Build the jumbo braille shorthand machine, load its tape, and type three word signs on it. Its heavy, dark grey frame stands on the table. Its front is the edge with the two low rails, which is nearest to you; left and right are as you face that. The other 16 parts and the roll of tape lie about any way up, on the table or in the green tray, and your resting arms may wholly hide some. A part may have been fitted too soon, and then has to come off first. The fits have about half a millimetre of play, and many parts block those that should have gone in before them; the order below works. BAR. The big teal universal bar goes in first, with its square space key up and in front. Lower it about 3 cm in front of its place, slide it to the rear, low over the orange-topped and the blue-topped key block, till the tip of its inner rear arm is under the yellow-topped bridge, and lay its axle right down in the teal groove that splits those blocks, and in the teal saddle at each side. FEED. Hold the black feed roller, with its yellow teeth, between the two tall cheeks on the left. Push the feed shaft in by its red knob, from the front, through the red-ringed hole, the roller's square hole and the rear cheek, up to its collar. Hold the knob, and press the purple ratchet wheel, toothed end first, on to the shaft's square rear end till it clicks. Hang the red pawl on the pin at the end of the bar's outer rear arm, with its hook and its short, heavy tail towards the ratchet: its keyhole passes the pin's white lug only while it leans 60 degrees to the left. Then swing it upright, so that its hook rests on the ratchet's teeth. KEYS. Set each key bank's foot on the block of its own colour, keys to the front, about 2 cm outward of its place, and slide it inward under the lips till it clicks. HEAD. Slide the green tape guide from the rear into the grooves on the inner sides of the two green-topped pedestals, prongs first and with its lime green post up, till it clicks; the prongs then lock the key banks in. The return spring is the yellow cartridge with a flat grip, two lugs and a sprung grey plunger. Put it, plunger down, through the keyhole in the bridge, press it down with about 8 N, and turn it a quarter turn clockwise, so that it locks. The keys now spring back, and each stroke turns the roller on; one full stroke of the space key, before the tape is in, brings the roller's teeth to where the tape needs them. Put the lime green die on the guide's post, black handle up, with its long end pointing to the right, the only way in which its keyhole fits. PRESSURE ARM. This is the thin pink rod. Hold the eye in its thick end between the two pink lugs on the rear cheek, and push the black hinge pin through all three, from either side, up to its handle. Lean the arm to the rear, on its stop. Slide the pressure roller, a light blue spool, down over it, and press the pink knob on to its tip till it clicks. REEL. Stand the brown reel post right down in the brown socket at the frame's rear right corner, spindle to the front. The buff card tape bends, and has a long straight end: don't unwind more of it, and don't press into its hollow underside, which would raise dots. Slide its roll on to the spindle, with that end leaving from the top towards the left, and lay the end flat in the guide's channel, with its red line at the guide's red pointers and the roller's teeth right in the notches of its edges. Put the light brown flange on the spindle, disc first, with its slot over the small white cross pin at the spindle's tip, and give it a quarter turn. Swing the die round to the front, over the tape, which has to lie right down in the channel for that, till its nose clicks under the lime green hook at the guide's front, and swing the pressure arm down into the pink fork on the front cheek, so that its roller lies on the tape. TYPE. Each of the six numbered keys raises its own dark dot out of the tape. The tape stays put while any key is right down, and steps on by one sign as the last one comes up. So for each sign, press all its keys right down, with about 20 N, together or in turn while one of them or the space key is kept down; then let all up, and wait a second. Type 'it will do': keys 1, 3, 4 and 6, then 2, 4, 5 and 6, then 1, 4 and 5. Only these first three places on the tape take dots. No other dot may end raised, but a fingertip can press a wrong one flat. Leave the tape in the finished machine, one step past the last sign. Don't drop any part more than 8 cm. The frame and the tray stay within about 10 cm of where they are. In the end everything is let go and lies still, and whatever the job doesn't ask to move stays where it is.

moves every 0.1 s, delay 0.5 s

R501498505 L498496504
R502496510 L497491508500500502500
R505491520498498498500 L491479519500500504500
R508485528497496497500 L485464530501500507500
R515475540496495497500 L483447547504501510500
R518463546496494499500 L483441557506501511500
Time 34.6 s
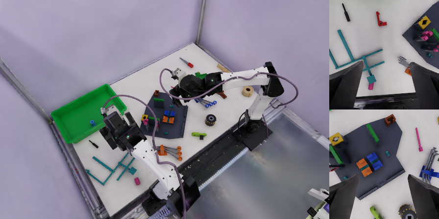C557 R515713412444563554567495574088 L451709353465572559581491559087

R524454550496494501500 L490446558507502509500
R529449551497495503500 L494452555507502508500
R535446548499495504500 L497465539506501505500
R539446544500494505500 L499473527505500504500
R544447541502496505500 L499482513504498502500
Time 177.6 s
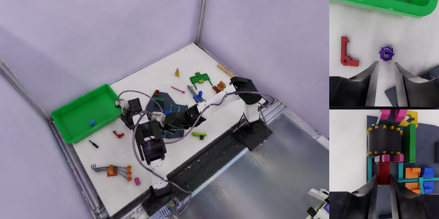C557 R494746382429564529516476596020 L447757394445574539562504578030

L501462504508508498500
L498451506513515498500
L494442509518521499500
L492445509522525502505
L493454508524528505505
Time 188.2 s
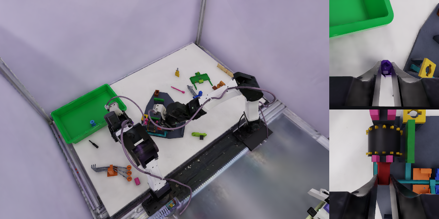C557 R494746382427567510517503599020 L446755400499556583586458529019

R501500498497500502490 L506489493488492474490
R501500498497500502490 L506487494489492476490
R501500499497500502490 L506487494489492477490
R501500499497500502490 L506488494489492478490
R501500498497500502490 L506488494490492478490
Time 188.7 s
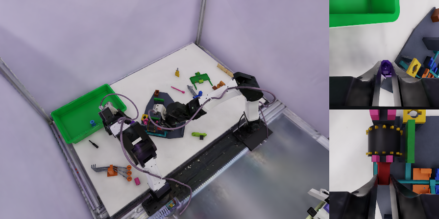C557 R494746382427567510517503599020 L448753398509566574569442543019

R501500498497500502490 L505490494491492479490
R501500498497500502490 L504491495491493480490
R501500498497500502490 L504493496492493481490
R501500498497500502490 L504494497492493483490
R501500499497500502490 L505494497494494484490
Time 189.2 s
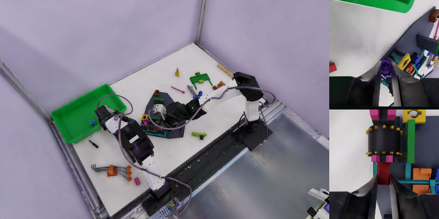C557 R494746382427567510517503599020 L451752395521574564547435560019

R501500498497500502490 L504494497495494486490
R501500498497500502490 L505493500498496490490
R501500499497500502490 L506492502499498493490
R501500498497500502490 L504491504501499496490
R501500498497500502490 L503491503502500497490
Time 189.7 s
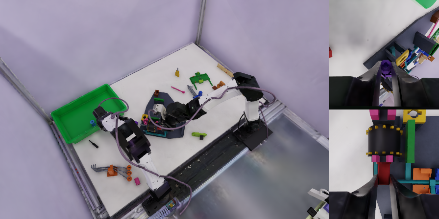C557 R494746382427567510517503599020 L455753392531577556527436572019

R501500498497500502490 L502491503503500498490
R501500498497500502490 L501491503503501498490
R501500498497500502490 L502492503503501498490
R501500498497500502490 L502492504503501498490
R501500498497500502490 L502492503502501499490
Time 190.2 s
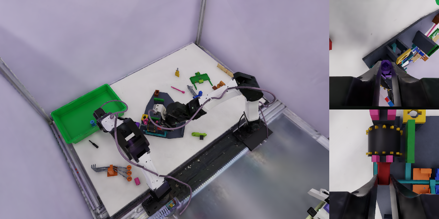C557 R494746382427567510517504599020 L456753391535577553518439577019

R501500498497500502490 L501493503
R501500499497500502490 L500494502
R501500499497500502490 L498495502
R501500498497500502490 L497495503
R501500498497500502490 L497495503
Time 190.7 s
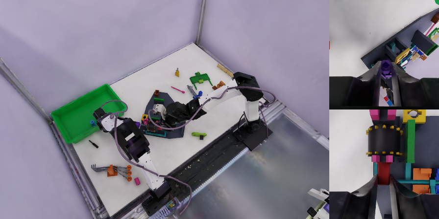C557 R494746382427567510517504599020 L457753391536576554517438577019

R501500499497500502490 L498497502
R501500499497500502490
R501500498497500502490
R501500498497500502490
R501500498497500502490 L502500500
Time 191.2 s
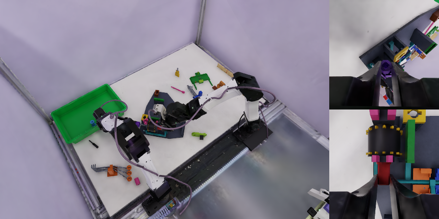C557 R494746382427567510517504599020 L457752392537575554516437576019

R501500498497500502490 L503500500
R501500498497500502490 L503500500502500500490
R501500498497500502490 L503499500
R501500498497500502490 L504500499503499500490
R501500498497500502490 L505500499503499500490
R501500499497500502490 L505500499503499500490
R501500498497500502490 L504497500504499501490
R501500498497500502490 L503496500505499501490
R501500498497500502490 L504496500505499501490
R501500498497500502490 L503497500504499501490
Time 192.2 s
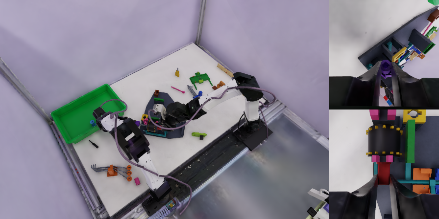C557 R494746382427567510517504599020 L457751392537575555516437576019

R501500498497500502490 L502498501503499501490
R501500498497500502490 L501498500
R501500499497500502490 L502498500
R501500498497500502490 L502498499
R501500498497500502490
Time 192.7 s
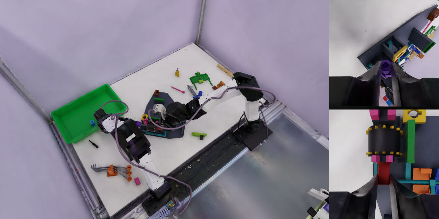C557 R494746382427567510517504599020 L458752392537574557515435575019

R501500498497500502490
R501500498497500502490
R501500498497500502490
R501500499497500502490
R501500499497500502490
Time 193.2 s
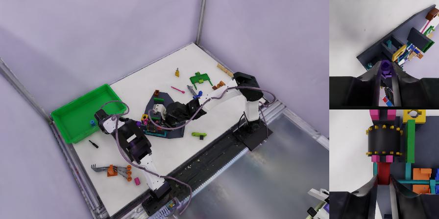C557 R494746382427567510517504599020 L459751392536573558515434574019

R501500498497500502490
R501500498497500502490
R501500499497500502490 L500501500
R501500498497500502490 L500502500499500501490
R501500499497500502490 L501502500
R501500499497500502490 L502502500499501500490
R501500498497500502490 L502502499
R501500498497500502490 L502502499
R501500498497500502490 L502502499499500499490
R501500499497500502490 L503502499
R501500499497500502490 L502502499
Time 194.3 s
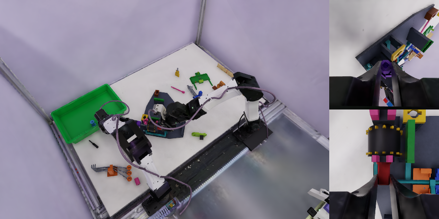C557 R494746382427567510517504599020 L459751392536572559515433573019

R501500498497500502490 L502502499
R501500498497500502490 L502501500
R501500498497500502490 L502500501
R501500498497500502490 L502501501
R501500499497500502490 L501502501499501500490
R501500498497500502490 L500503499498500501490
R501500498497500502490 L499503498
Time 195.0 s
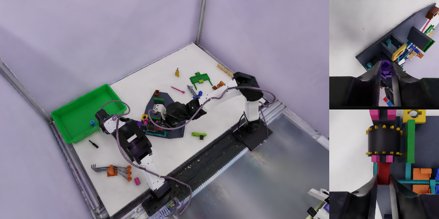C557 R494746382427567510517504599020 L460751392536573558515434573019

R501500498497500502490 L499501497498500500490
R501500498497500502490 L499499497499500499490
R501500499497500502490 L499499498
R501500498497500502490 L500498499500500499490
R501500498497500502490 L501499501
R501500498497500502490 L502500502
R501500498497500502490 L501500500
R501500498497500502490 L500501499499500500490
R501500498497500502490 L501501499
R501500498497500502490 L503501499499501499490
R501500499497500502490 L506501499498502498490
R501500499497500502490 L509501499498502497490
R501500498497500502490 L509501499498502497490
R501500498497500502490 L509501498498502497490
R501500499497500502490 L509501499498502497490
R501500499497500502490 L509501499498502497490
R501500498497500502490 L509501498498502497490
R501500498497500502490 L509501498498502497490
R501500498497500502490 L508501498498502497490
R501500499497500502490 L508501499498502497490
R501500499497500502490 L507501499498502498490
R501500498497500502490 L506501500
R501500498497500502490
R501500499498500502490 L497501501
R501500499498500502490 L497500501
R501500499498500502490 L497500502
R501500499498500502490 L497500502
R501500499498500502490 L497500501
R501500499498500502490 L498500500
R501500499498500502490 L498500500
R501500499498500502490
R501500499498500502490
